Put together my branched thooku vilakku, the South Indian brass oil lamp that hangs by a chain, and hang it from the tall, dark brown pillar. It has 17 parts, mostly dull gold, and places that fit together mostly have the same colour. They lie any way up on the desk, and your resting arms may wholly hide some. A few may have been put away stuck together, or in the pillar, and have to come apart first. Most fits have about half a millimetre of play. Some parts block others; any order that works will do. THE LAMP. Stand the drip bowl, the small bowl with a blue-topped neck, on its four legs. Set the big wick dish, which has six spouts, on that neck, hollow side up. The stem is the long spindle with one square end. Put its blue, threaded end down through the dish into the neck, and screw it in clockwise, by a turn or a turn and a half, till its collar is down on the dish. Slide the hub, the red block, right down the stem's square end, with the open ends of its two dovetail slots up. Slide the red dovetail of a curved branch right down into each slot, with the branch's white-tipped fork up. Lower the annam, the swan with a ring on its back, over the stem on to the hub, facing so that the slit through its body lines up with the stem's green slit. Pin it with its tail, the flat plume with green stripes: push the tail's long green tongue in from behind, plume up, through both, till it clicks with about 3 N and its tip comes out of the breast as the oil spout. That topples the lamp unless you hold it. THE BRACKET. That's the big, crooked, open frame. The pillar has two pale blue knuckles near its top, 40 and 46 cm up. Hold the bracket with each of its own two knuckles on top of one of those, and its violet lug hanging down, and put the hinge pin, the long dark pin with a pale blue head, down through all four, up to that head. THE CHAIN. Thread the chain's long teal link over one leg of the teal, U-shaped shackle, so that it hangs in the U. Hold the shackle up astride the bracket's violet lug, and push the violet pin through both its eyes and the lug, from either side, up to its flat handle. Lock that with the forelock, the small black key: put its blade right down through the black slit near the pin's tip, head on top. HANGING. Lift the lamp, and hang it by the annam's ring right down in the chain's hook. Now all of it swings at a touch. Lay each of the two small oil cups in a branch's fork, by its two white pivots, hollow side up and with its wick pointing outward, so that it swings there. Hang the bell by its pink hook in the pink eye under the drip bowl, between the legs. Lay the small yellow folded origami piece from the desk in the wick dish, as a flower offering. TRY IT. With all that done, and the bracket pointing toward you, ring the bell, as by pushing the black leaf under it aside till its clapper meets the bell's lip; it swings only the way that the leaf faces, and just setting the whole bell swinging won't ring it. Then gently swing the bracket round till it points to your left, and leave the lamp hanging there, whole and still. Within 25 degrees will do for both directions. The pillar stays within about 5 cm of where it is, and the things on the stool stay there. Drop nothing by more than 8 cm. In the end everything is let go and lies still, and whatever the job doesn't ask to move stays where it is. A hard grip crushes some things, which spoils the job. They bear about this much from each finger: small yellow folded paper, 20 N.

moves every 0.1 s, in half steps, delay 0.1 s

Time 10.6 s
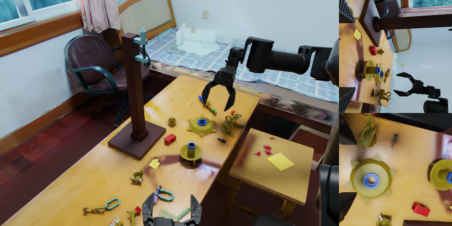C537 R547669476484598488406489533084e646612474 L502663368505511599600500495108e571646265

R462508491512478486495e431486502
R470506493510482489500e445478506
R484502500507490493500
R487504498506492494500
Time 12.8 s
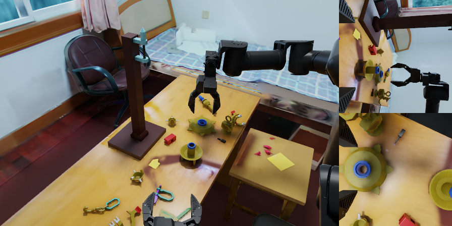C537 R536673474500600500401500511075e625606474 L503663369505511599600500495108e571646265

R503546498500500500484
R502526496499498498494
R500520496e497490502
R498520497e497490502
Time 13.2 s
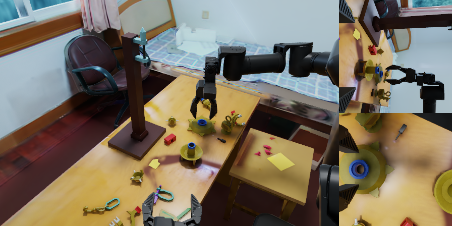C537 R536680473500600500401500510059e625608474 L503663369505511599600500495108e571646265

R502520503
R501516502
R499516498
R501516497
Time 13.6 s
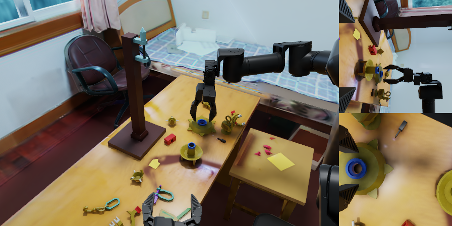C537 R537683474500600500401500511059e625607474 L503663369505511599600500495108e571646265

R500516496
R500516496
R500510496500500500460e499492503
R501506497500500500460e499490503
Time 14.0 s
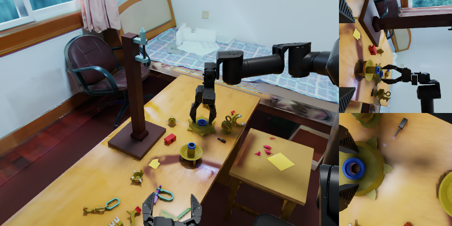C537 R536686473500600500401500511050e625608473 L503663369505511599600500495108e571646265

R501498502500500500460
R502502499500500500460
R502502499502498499460
R502502499502498499460
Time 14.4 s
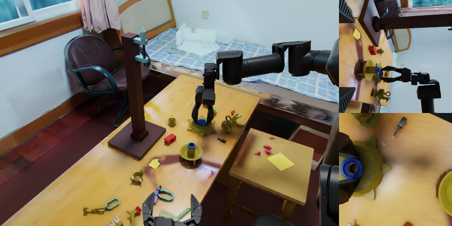C537 R536685474500600500401500511041e625607474 L503663369505511599600500495108e571646265

hold
hold
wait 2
R502472499 L510484524503504501485
R501442497498500501490 L520470549504508500485
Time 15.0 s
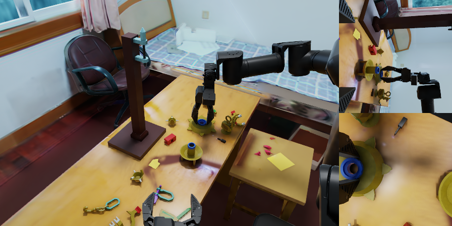C537 R538683473502600500401502510041e625605474 L504661372507510599600500493103e570647266

R491430501 L521466553505508501487
R483434492490506511490 L521466553505506501478
R479442478481510514490 L524466558507508500483
R481450481481510514490 L524468551505508501488
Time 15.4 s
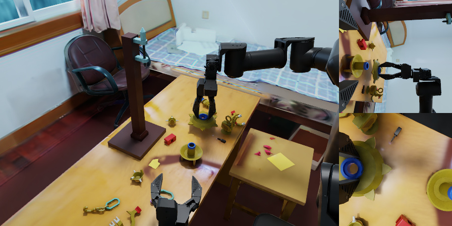C537 R536672470496600491401497514041e627603476 L508654383512505599599501488081e567649270

R482462478481510514490 L522470552505506501480
R482470474477512516490 L523466556505508501483
R484476477481510514490e520494506 L522468552504508500487
R486478478481510514490e519494505 L520468551505506501480
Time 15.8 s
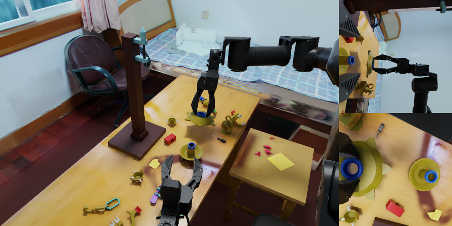C537 R533667464486596477403491522041e631603476 L513648393517501599599501483062e564651275

R484478474479512515490 L523466556505508501483
R485480479480510513490 L522468552505508501488
R482478471476512515490 L511482529503504501495
R476472465470514520490 L502498508
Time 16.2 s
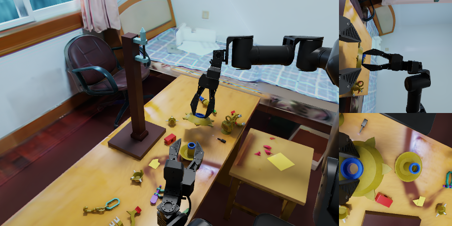C537 R529663458474589463406486532041e636604477 L516643401521498598598502479048e562652279

R481472465468514520490
R481474465469516519490
R480474463469516519490
R482474462468514520490
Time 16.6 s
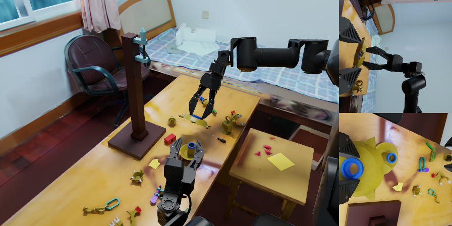C537 R525659449458574447413482545041e641607476 L516643401521498598598502479048e562652280

R481474465468514520490
R481474465469516519490
R480474463469516519490
R482474462469514519490e526538482
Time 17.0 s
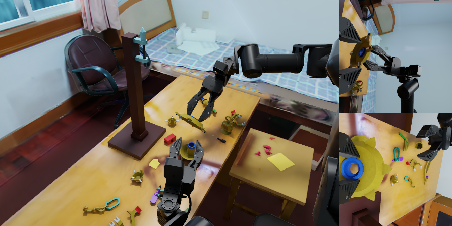C537 R521654442444556439420482557041e646612474 L516643401521499598598502479048e562652280

R483474464468514520490e524542478
R480472460466516521490
R482476462468516520490
R480474460468514520490
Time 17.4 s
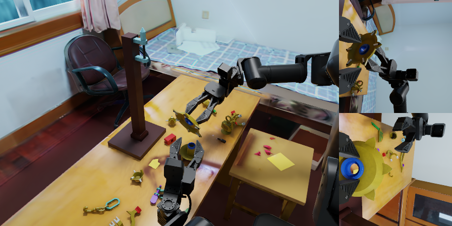C537 R518650434431533435429486569041e650619470 L516643401521499598598502479048e562652280

R483476464471512518490
R485478472476512515490
R486480481480510513490
R491484489488506507490
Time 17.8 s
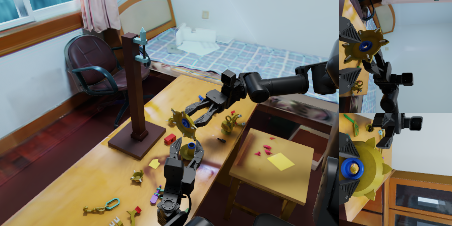C537 R515646427424513437435492576041e652626466 L516643401521499598598502479048e562652280

R492488495490506506490
R491482494488506507490
R490486492488506507490
R490486495490506506490
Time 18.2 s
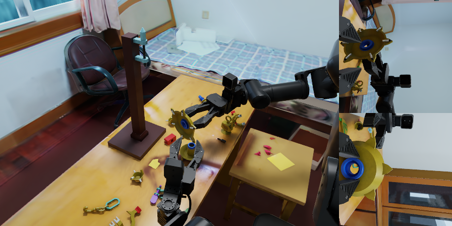C537 R514645424421506438438495578041e652629463 L516643401521499598598502479048e562652280

R490486495490506506490
R491484494489506509490e501524478
R495488499491504505490e501520483
R496494505
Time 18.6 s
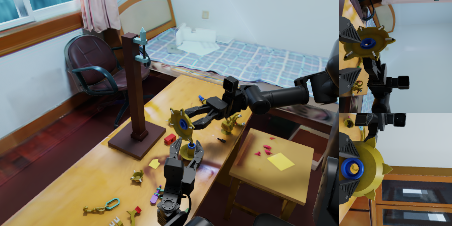C537 R513644422420500440440498580041e651632460 L516643401521499598598502479048e562652280

R496492509
R495490508
R497492507
R497492507
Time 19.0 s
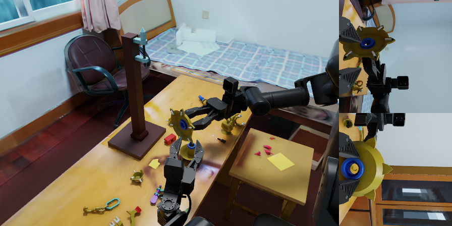C537 R513644423420499440440498580041e651633460 L516643401521499598598502479048e562652280

R496494505
R498496504
hold
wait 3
L506500517500500500476
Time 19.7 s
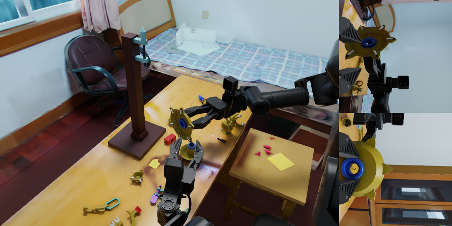C537 R512643423420499440440498580041e651633459 L516643401521499598598502479048e562652280

L510498536498498501476
L512496528500500500482
L512494523503502501490
L508498525500500500495
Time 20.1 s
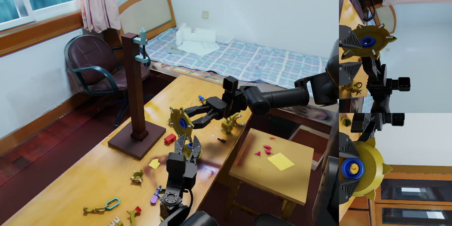C537 R512643423420499440441498580041e651633459 L517644406520500598598502480025e561653282

L509498527
L509496523
L507496515
L506498513
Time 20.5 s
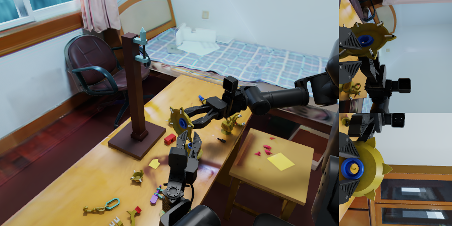C537 R512643423420499440441498580041e651633459 L518643410520500598598502480022e561654285

L505500516
L506500517
L505500516
L505500511
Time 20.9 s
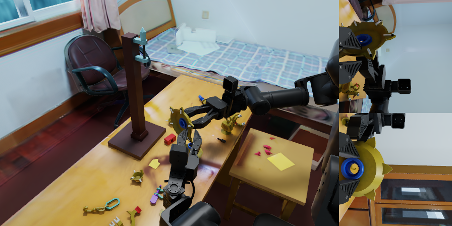C537 R512643423420499441441498580041e651633460 L519643413520500598598502480022e560654287

L504500507502502499478
L502500503502502499478
L504498502500500500486
L504498502500500500494
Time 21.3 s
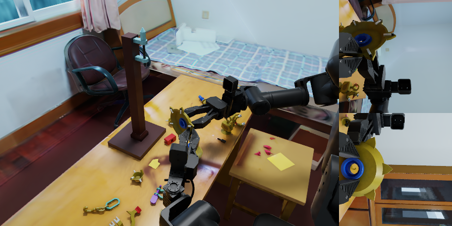C537 R512643423420499441441498580041e651633460 L519643414520500598598502480007e560655287

L504498502500500500494
L503500501500502500494
hold
hold
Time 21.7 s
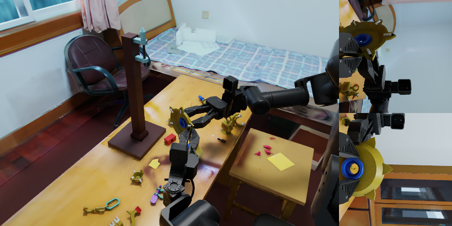C537 R512643423420499441441498580041e651633460 L518643414520500598598503480007e560655287

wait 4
R501500497500500500514
R501500497500500500512
R500500500500500500510
hold
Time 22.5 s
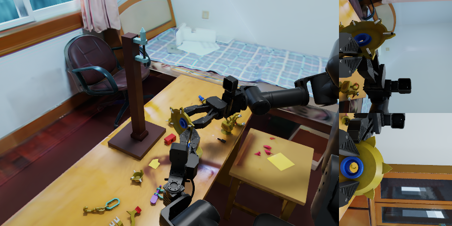C537 R512643424419499441441498581051e652633460 L519643414521500598598502479007e560654287

hold
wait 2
R516500511
R531500521
R522502521
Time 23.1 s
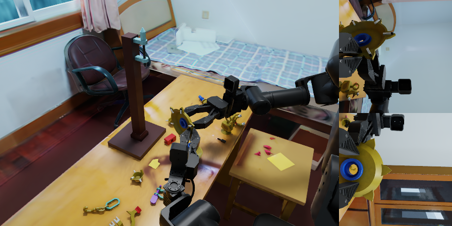C537 R516643425420499440440498580052e654632460 L519643414521500598598502479007e560654287

R519502519
R521500520
R522502521
R518500517
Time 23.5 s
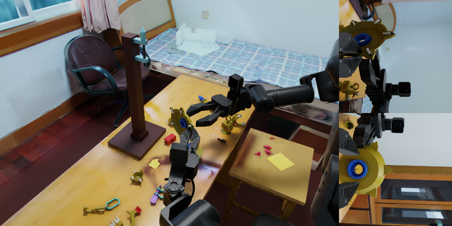C537 R520643428420499440440498580052e657630461 L519643414521500598598502479007e560654287

R514500515
R513500513
R513500513
R513500513
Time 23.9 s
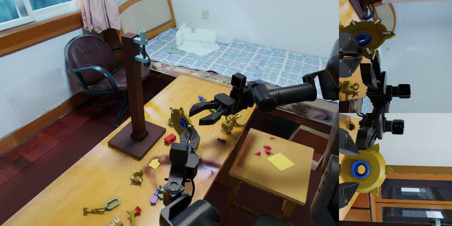C537 R522643430420499440440498580052e659628462 L519643414521500598598502479007e560654287

R510500513
R505500509
R501498506
R501498506
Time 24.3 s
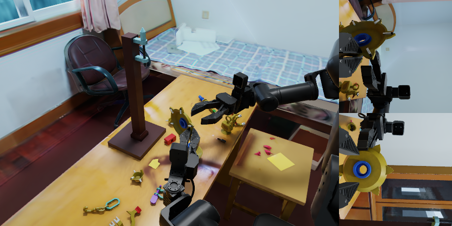C537 R523643431420499440441498580052e662626463 L519643414521500598598502479007e559654287

R500500504
R500500504
R500500504
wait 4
R522504521507502496500 L503504501494500509494
R546508540512504493500 L505508501488500519494
R549508543514504492500 L508506502486502520494
R550514540514502492500 L510508501486502520494
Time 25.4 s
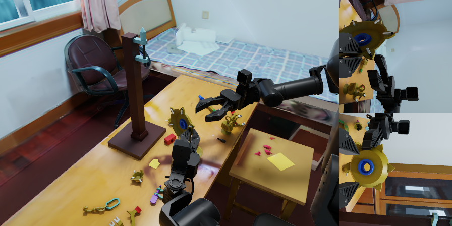C537 R531644439418507443442494581052e667618466 L519645414520510598597512479007e557653285

R554512542514502492500 L510508501486502523494
R550512540513504490500 L510508501486502520494
R550512540513504490500 L508506502488502519494
R556514541515502491500 L508508502486502520494
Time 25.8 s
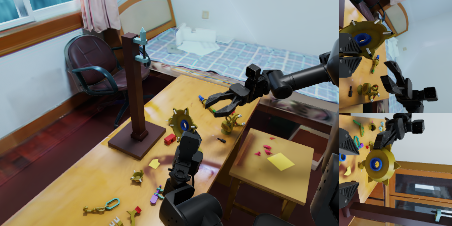C537 R540646446418516445444491582052e673606470 L520647414518521596595523477007e553651283

R551516541515502491500 L508508502486502520494
R550516540513502490500 L510506501486502520494
R555516544513504490500 L510508501485502521494
R554518542514504489500 L510506501486502520494
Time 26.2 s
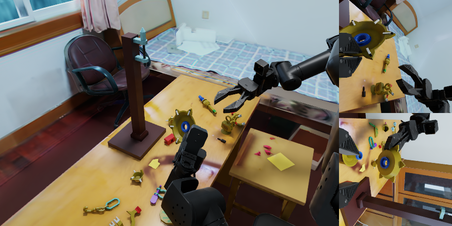C537 R550647456417525450445485582052e675590473 L521649414514534593590534474007e549648281

R556522541513502487500 L510506501486504520494
R557520543513502487500 L510510501485504521494
R554520542512504488500e475428506 L508508502486502520494
R531514523507502493500e482458504 L511510503484502524494
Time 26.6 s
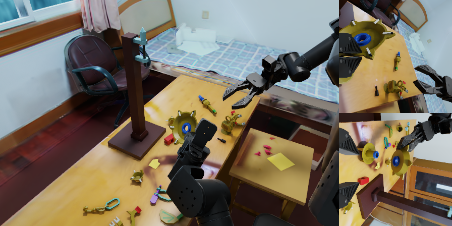C537 R561649464418535454446481582052e673576475 L522650414509545589584544469007e543644281

R514514503 L513512502480502529494
R503504498 L517510501480504529494
L517510501480504529494
L514512501478504530494
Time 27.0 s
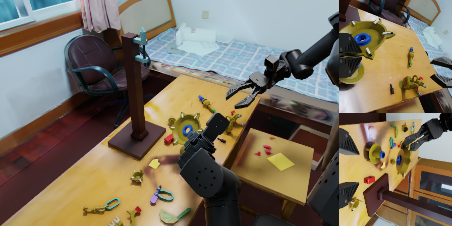C537 R562651465419537455446481582052e671572475 L523654414497560580572557460007e535640284

L515512502478506530494
L515512502478504530494
L514514501478504530494
L518512503478506530494
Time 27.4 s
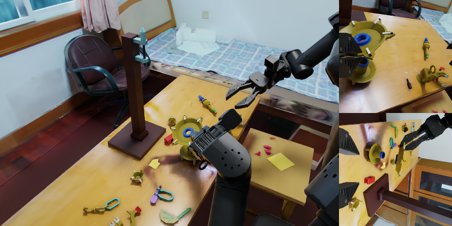C537 R562651465419537455445481582052e671572475 L524656414485569571560564451007e527635291

L515514502478504530494
L515516502478504530494
L513522502478504530494
L510526501485502521494
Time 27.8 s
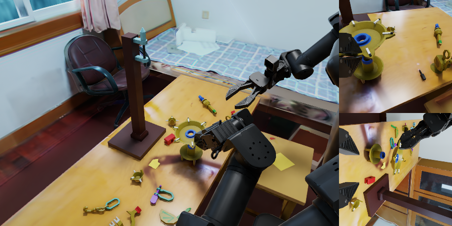C537 R562651465419537455445481582052e671572475 L526658414470573561544567441007e521631301

L507530500490502511494
L502528499493502507494
L499520498494500506494
L502518499496500505494
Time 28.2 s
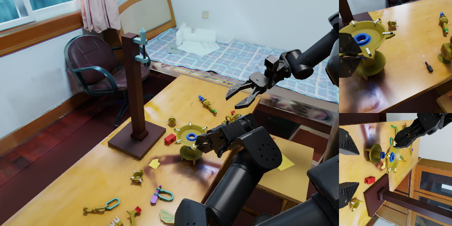C537 R562651465419537455445481582052e671572475 L527663414466574557539567437007e520630306

L502518499496500505494
L502520499495500503494
L502516499495500503494
L499508498
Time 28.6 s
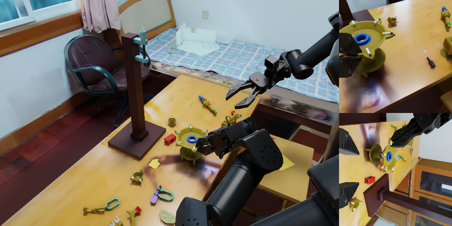C537 R562651465419537455445481582052e671572475 L527665414464575555537566435007e520630307

L499504498
hold
L497504499
L497504499
hold
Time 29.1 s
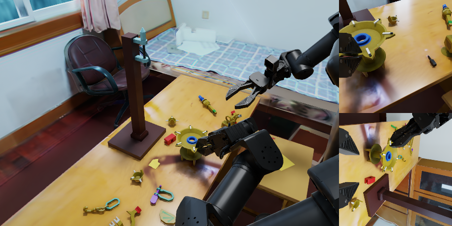C537 R562651465419537455445481582052e671572475 L527665414463575555537566435007e520630307

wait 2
L502508499
L502514499502500499494
L502518499
L501512497
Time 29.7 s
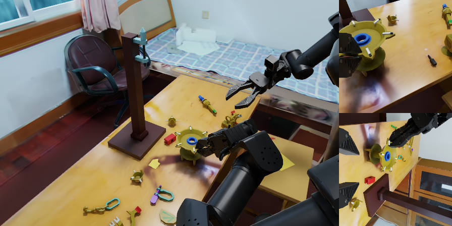C537 R562651465419537455445481582052e671572475 L527668414464575556537566435007e521631307

L499506498
L499506498
L500510500
L500512500
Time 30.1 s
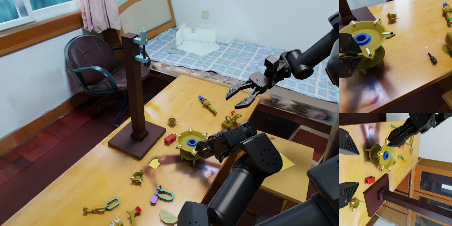C537 R562651465419537455445481582052e671572475 L527669414464575556537567435006e521632306

L500508500
hold
hold
hold
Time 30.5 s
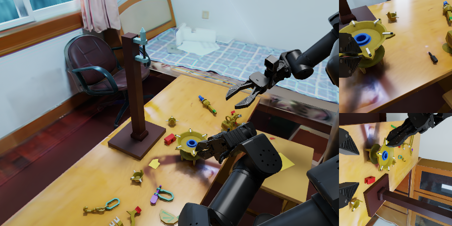C537 R562651465419537455445481582052e671572475 L527670414464575556537567435006e522632306

L500502500500500500514
L500502500500500500514
L500502500500500500512
L500500500500500500505
hold
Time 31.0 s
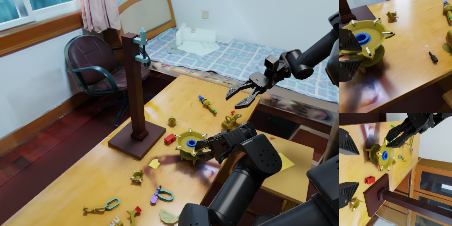C537 R562651465419537455445481582052e671572475 L527670414464575556537566435019e521632306

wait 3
L507486489
L513472478
L522456470
L528446462
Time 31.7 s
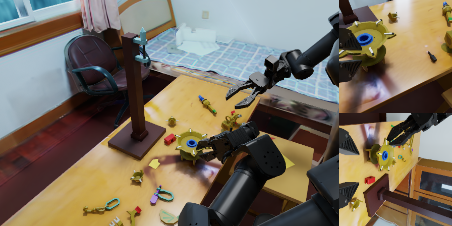C537 R562651465419537455445481582052e671572475 L530664409463575555538566435019e520631305

L519464477
L506490494e501502495
Le504506495
hold
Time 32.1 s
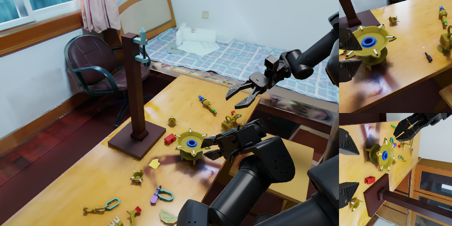C537 R562651465419537455445481582052e672572475 L532661407464575556537566435019e520629305

hold
hold
Re524518493
Re544536485
R493490500e547540481
